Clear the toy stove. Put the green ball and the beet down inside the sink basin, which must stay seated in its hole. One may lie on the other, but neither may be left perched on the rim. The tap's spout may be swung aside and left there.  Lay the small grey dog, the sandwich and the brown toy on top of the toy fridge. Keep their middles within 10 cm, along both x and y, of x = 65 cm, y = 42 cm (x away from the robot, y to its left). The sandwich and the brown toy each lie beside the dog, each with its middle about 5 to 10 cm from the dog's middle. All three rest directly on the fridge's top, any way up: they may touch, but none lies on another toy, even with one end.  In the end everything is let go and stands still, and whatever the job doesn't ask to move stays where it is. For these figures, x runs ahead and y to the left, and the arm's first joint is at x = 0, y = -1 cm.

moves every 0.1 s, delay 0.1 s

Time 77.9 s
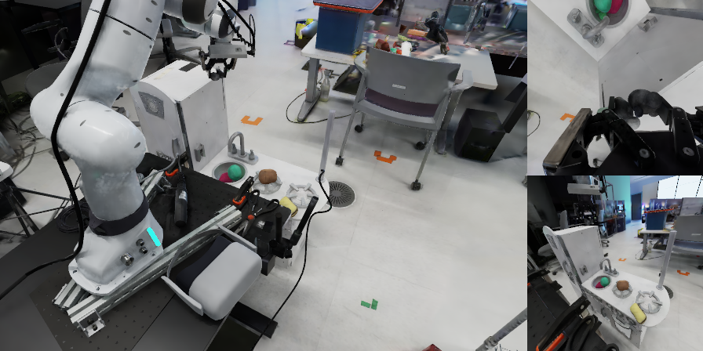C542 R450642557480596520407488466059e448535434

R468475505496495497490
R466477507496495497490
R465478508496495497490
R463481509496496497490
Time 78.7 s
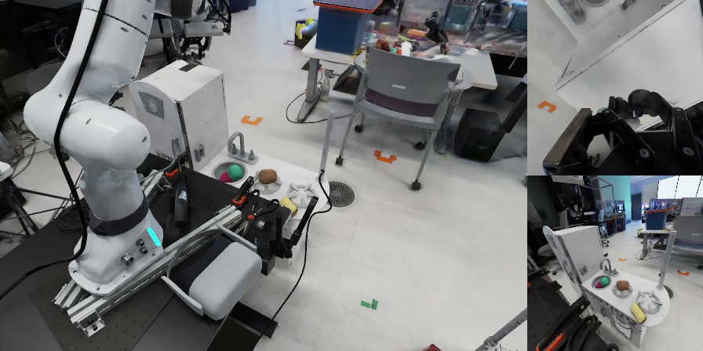C542 R426628566478596516413488453058e439535439

R462506518497499498490e477521521
R467519516497501498490e479524521
R474528513497502497490
R485526508497503497490
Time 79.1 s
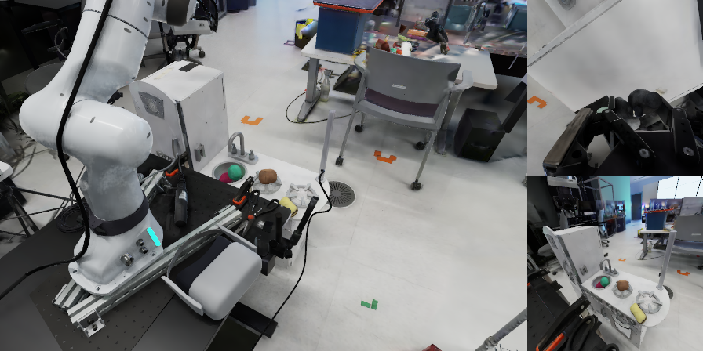C542 R413630571477596515415488449058e434540444

R495526506497503497490
R501524506498503496490
R503522505499504496490
R503520505500503496490
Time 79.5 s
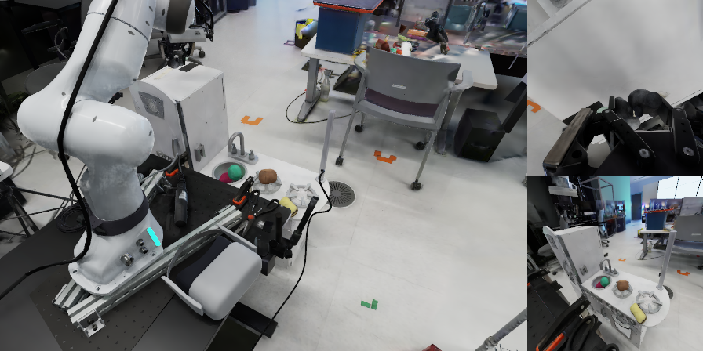C542 R409638572476596513415486449058e432545447

R502516504500503496490
R502513502499503496490
R503511502499503496490
R504510502500503496490
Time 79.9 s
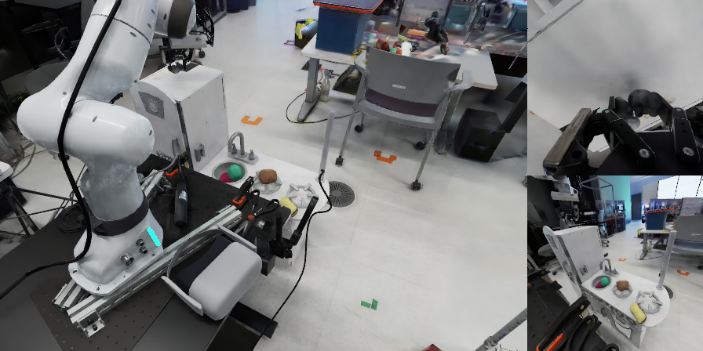C542 R409643573476596513415485450058e432548449

R504511502500503496490
R504511501500503496490
R504510501499503495490
R503507500499502495490
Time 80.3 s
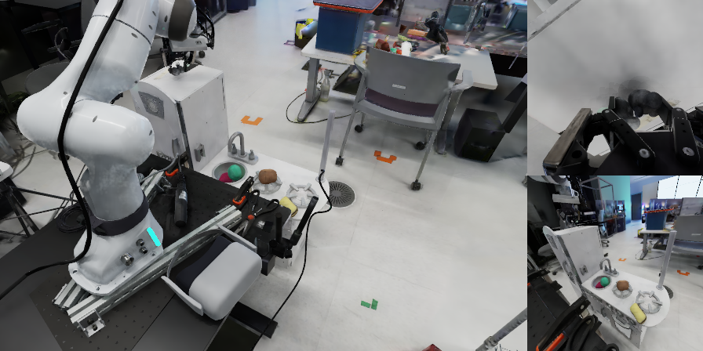C542 R409645573476596513415485450058e433549449

R503504500499502495490
R503502501500503496490
R504502501500503496490
R504502501499503496490
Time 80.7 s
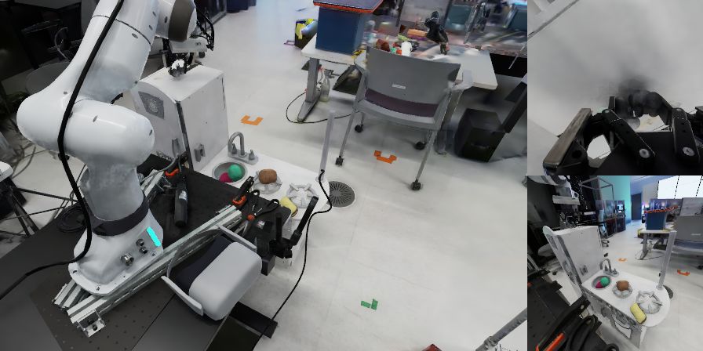C542 R409646573476596513415486450058e432550450

R503501500499502496490
hold
hold
R502499498
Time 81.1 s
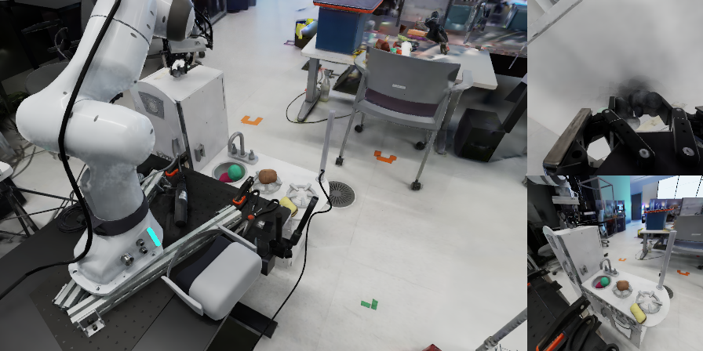C542 R409647574480597514413489451058e431550450

R502499498
R502499498
R501499497
R500499497
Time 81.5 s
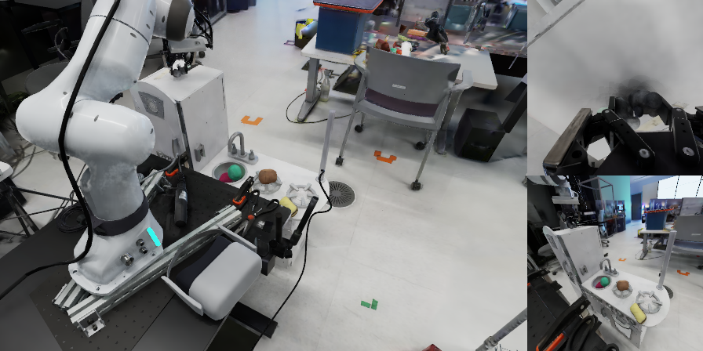C542 R410647574480597514413489452058e431550450

R500499497
R500499497
R500499497
R500499498
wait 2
R500499499500500501519
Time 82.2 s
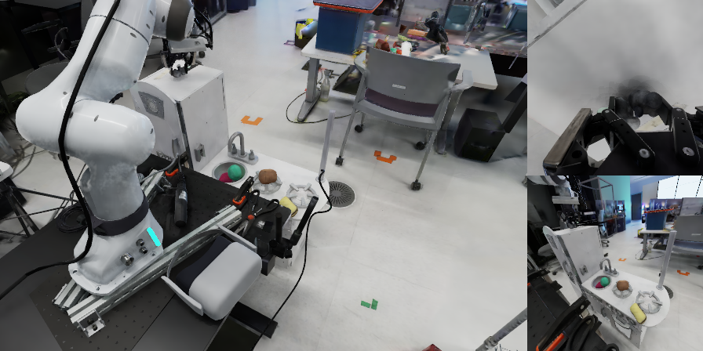C542 R410647574480597513413489452058e431550450

R500499499500500501519
R499500499500500501519
R498500499500500501513
R497500499
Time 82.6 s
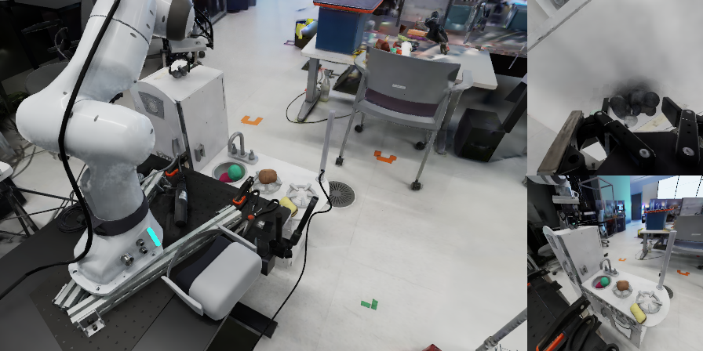C542 R410647574480597513413489452075e431550450

R497500499
R498500499
hold
hold
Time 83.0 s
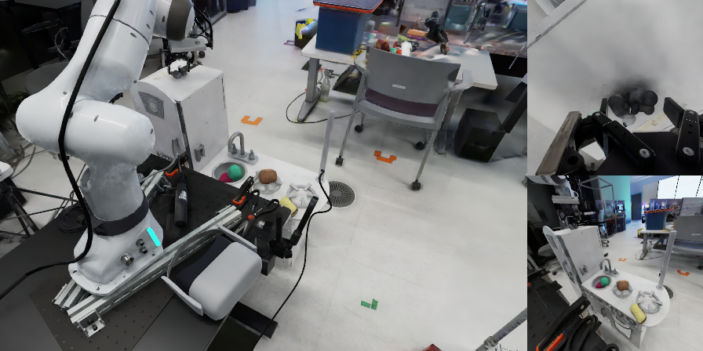C542 R410647574480597513413489452077e431549450

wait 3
R502484499
R505469497
R513453491
R520443485
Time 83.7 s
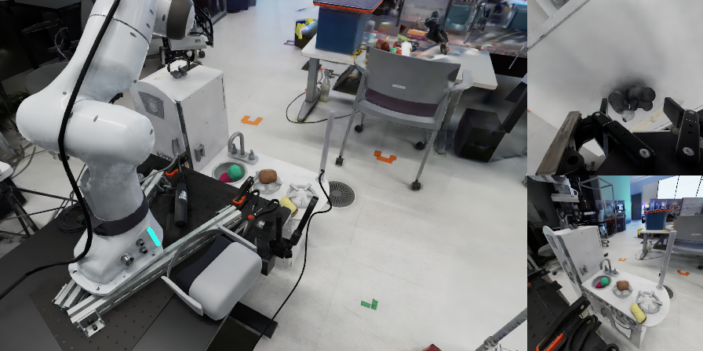C542 R410643574480597513413488452077e432547449

R529451478499498498500
R534464472499497498500
R536484469498497498500
R537499467498497498500
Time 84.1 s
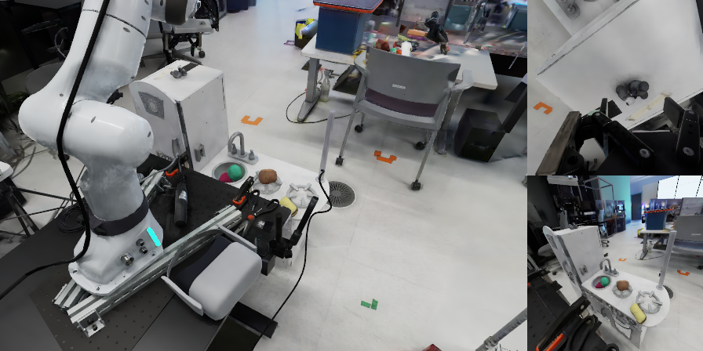C542 R419628569481597513413489452077e434538443

R537508467498496498505
R536511469499496498505
R536513471500496498506
R535513474501497498500
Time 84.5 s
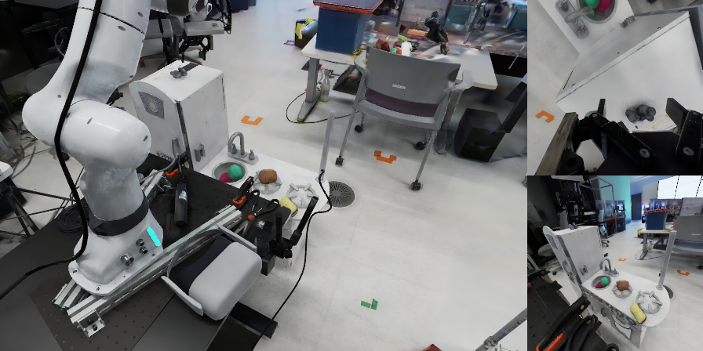C542 R431630559483598509414489451082e438533437

R534514475502497498500
R534516476502497498500
R534518477502497497500
R534519478502497497500
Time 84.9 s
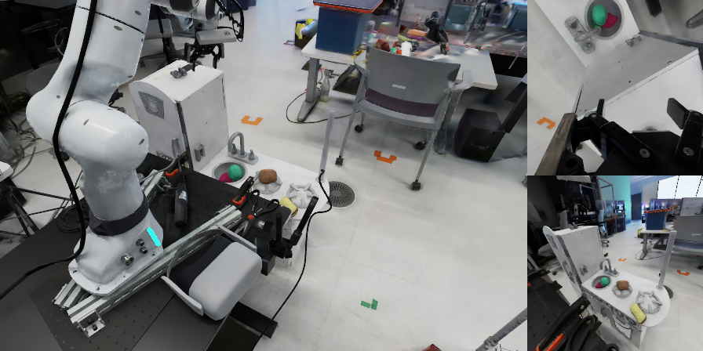C542 R442635550484599507414490449084e442530433

R535521479502497497500
R536523480502496496500
R536524481502496496500
R535526482502496496500
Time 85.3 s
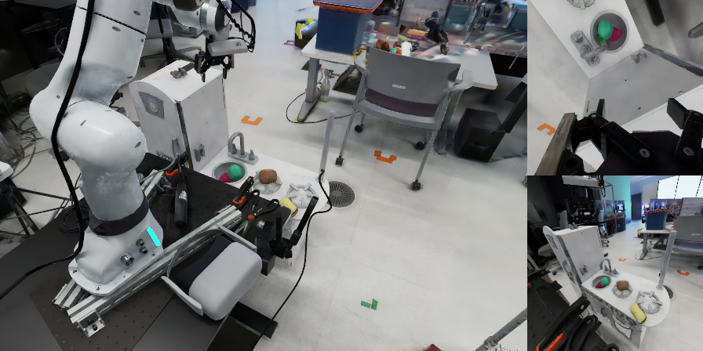C542 R452642542485599506415490448084e446528430

R535527483502496495500
R535528484502496495500e505503501
R535530486501496495500
R534532487501496495500
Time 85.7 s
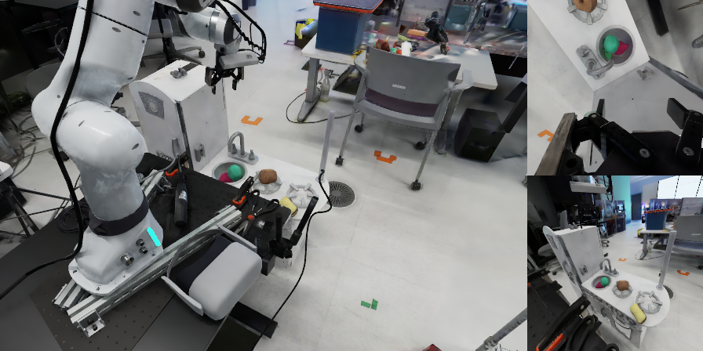C542 R461651534487599504416491447084e448529429

R532534490502496495500
R532536491502496495500
R532539491502496495500
R532540492502496496500
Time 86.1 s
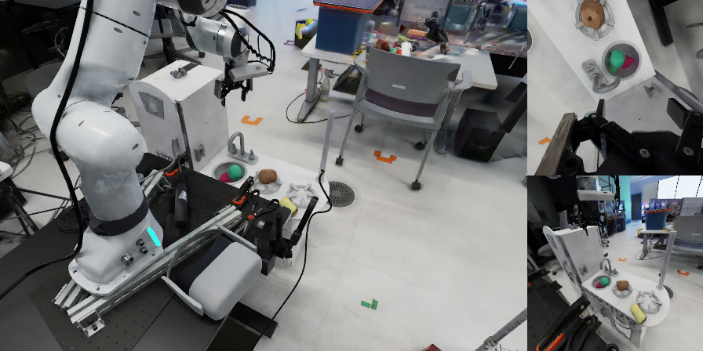C542 R470659527490599503416493445084e451530429

R532541493502496496500
R532541493501495496500
R532541494501495496500
R532542494501495496500
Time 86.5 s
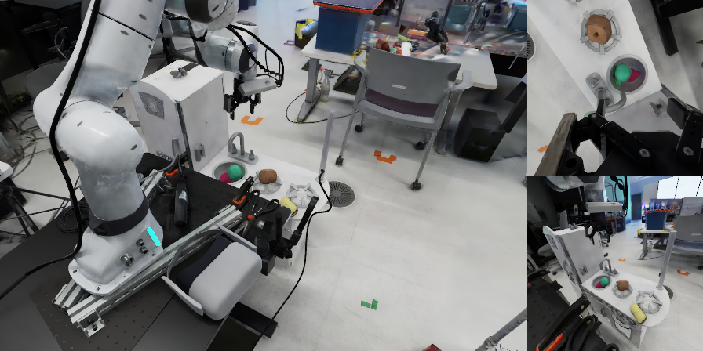C542 R478670521492600501417494444084e455534430

R533542495502495495500
R533542496502495495500
R533543496502495495500
R533543496502496496500
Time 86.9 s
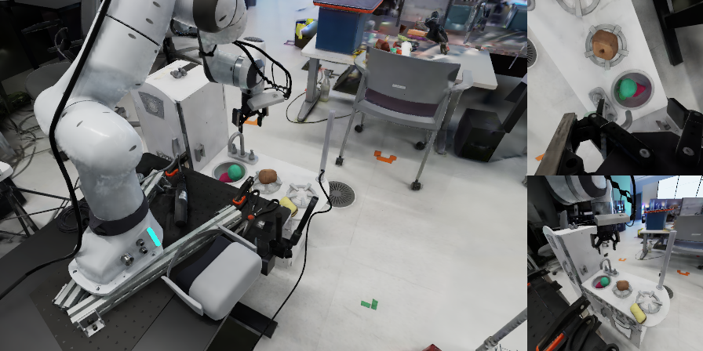C542 R486681515495600500418495442084e458540431

R534544498501496496500
R534544498501495496500
R533546500502495495500
R530546502502495496500
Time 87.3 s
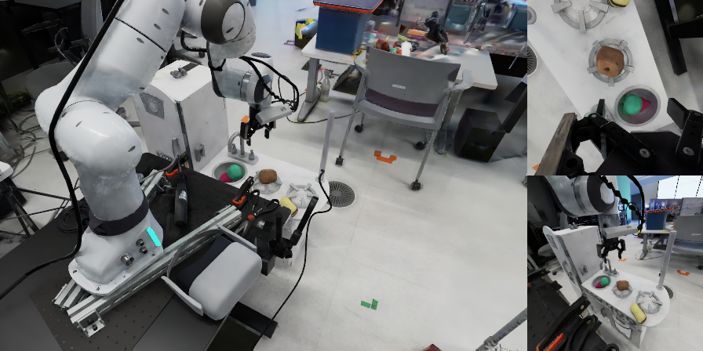C542 R494692509496600498419496441084e462546433

R524537506502496496500
R520534508502496497500
R517530510502496497500
R516528510503497497500
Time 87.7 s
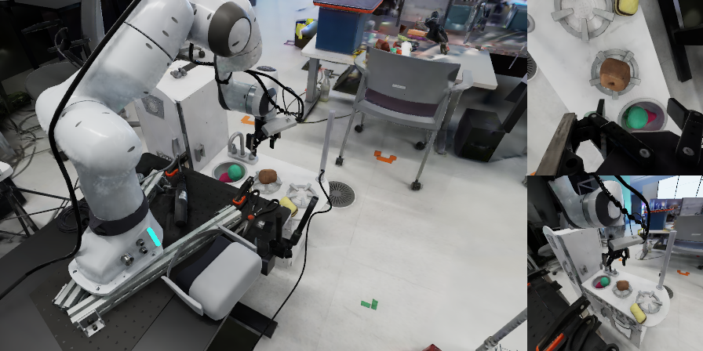C542 R498702507497600498420496440084e465553434

R516526510503497497500
R515524510503497497500
R513521510502497497500
R512519511502497497500
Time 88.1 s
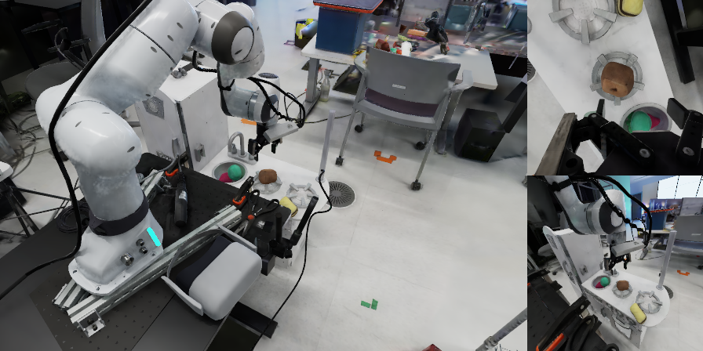C542 R500707506497600498420497441084e467557435

R511518511502496497500
R511518511502496497500
R511519511502496497500
R510516511503497497500
